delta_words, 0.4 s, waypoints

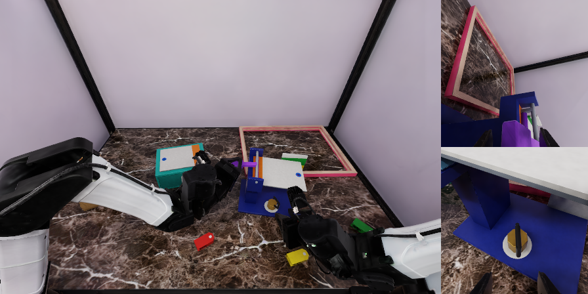R 184 515 296, -28 48 83, 95 2 31, 40. L 44 424 409, 55 12 83, 28 -96 -5, 42. Camera 581, -1 65 76, 100 1 0

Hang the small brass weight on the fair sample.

R up 5 away 4 tipaway 2 tipright 1 close 1 L right 1 down 1 near 2 tipaway 0 open 1
